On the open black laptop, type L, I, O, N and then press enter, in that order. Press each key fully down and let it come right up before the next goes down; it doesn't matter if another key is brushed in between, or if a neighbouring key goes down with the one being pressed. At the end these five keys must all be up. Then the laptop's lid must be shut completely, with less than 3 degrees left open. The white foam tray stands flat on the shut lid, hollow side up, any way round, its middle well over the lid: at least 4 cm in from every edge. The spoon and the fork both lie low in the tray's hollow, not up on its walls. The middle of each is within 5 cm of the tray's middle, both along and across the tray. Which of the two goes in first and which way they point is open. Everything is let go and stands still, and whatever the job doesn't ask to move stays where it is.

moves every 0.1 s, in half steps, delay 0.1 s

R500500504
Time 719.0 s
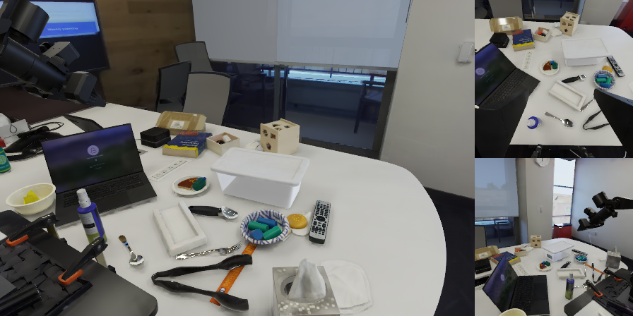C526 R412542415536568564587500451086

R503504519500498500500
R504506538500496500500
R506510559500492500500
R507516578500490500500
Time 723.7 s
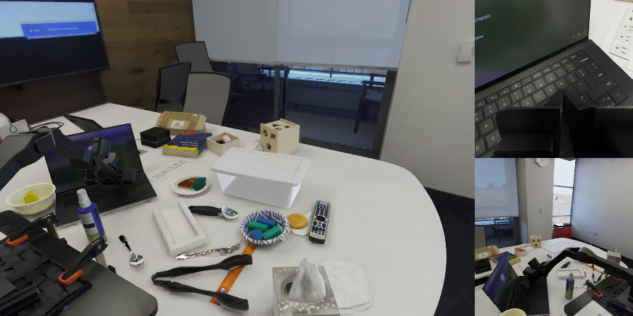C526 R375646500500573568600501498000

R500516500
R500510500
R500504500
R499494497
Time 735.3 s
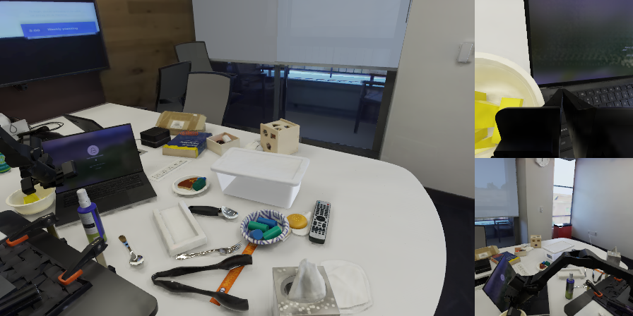C526 R325639488498578563592476533000

R496502500
R493504495
R491504496
R495504496
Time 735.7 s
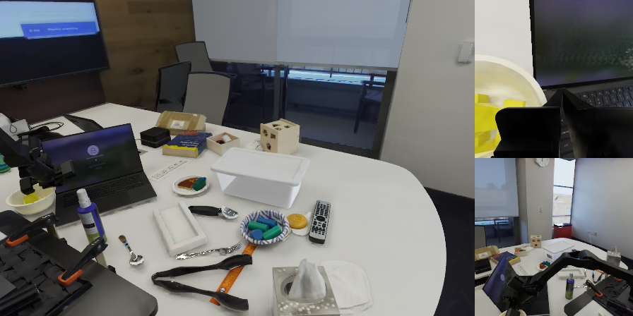C526 R323639488498578563592476533000

R495502496
R495504496
R493500495
R495500496
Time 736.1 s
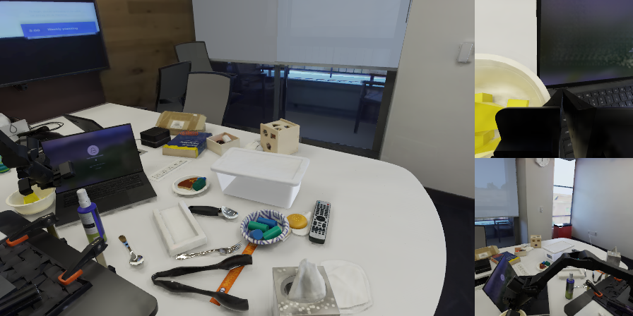C526 R322639487498578563592476533000

R495502496
R493504495
R490502494
R493502495
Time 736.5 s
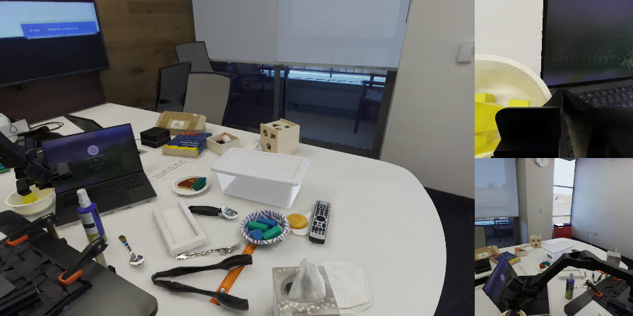C526 R321639486498578563592476532000

R497502497
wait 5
R497502497
R495502496
R493500497
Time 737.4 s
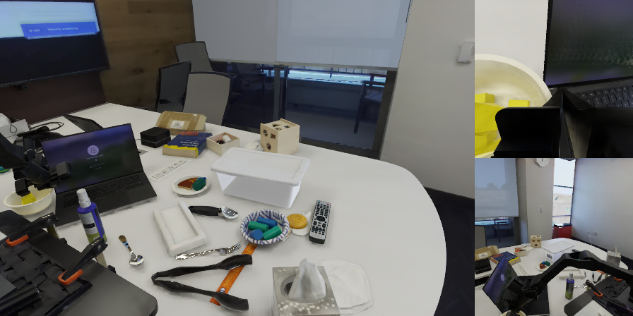C526 R321639486498578563592476532000

R493500497
R499488497
R506476496
R505472498
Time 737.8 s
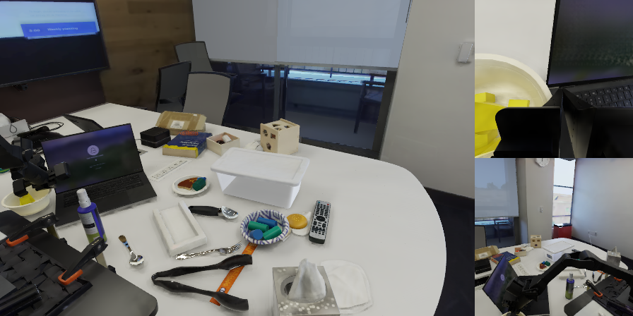C526 R320637485498578563592476532000

R506474496
R506474490
R505472487
R503476493
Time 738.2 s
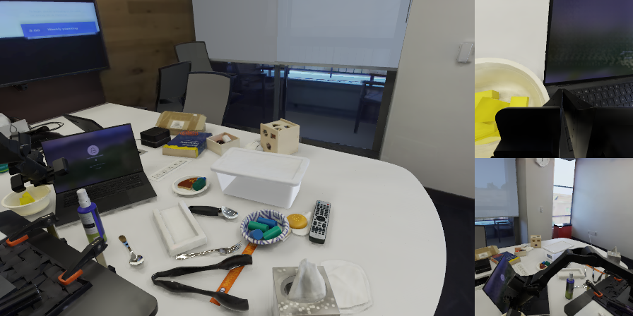C526 R321632483498578562592476532000

R503488497
R500496500
hold
hold
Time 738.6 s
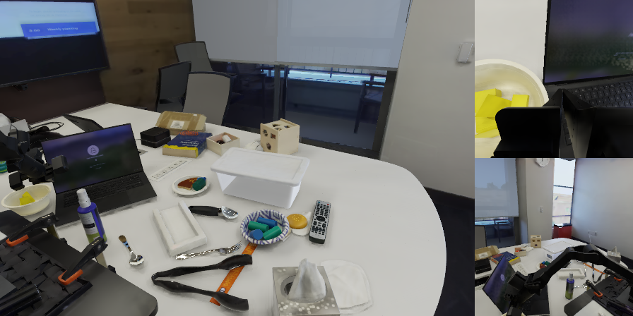C526 R321631483498578563592477532000

hold
R494492509505502504500
R476476527518506509500
R453454548533510515500
R433434559545512523500
R422418559553514530500
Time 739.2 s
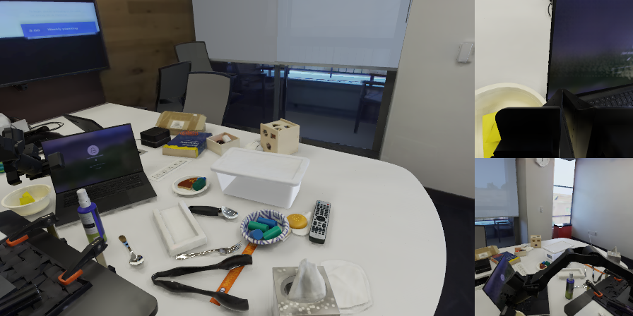C526 R311622492494560580596481521000

R425412547553514534500
R431414532547512534500
R449430520535510530500
R468454511522506520500
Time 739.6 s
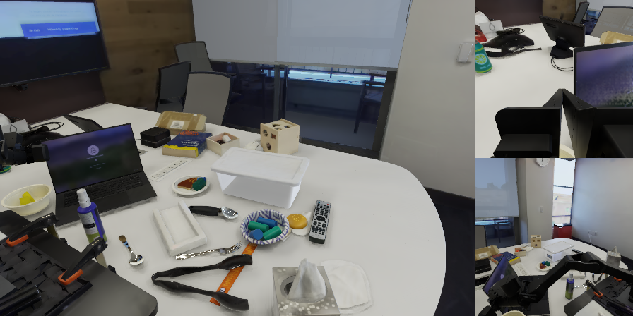C526 R299608498492535593599496510000

R488482504510502508500
hold
hold
hold
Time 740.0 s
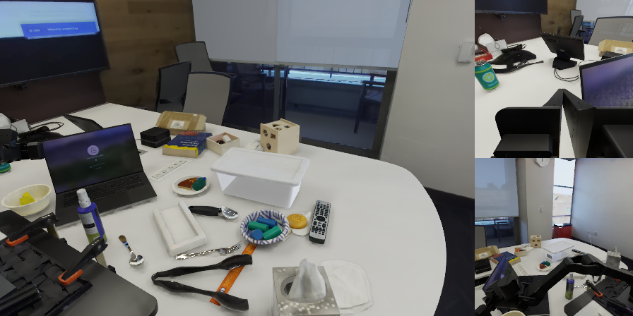C526 R298606499492530595600499509000

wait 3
R503504510
R506506522502502501500
R508510527
R504504517
R504504517
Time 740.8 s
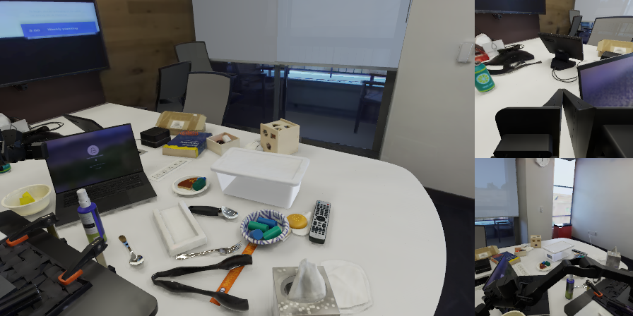C526 R299608503493530595600499508000

R508508523500502500500
R508510527
R508506518
R512500513
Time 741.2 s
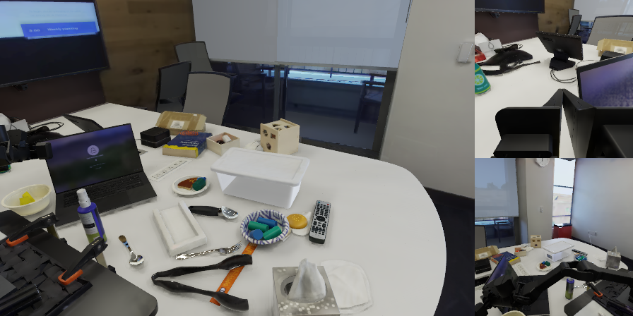C526 R301610507494530595600499507000

R519500516
R511500511
R515500510
R523500512500498500500
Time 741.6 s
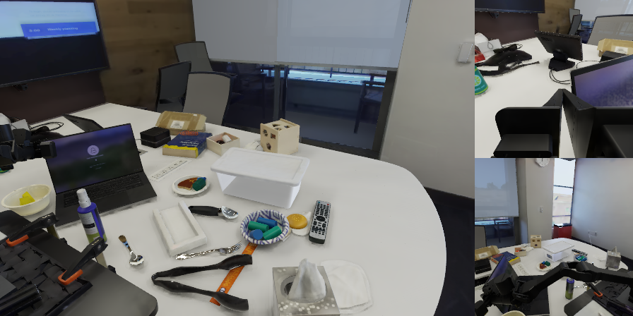C526 R302610509492530595600500508000

R526494500
R527488487500504500500
R527490481500508500500
R529490482500508500500
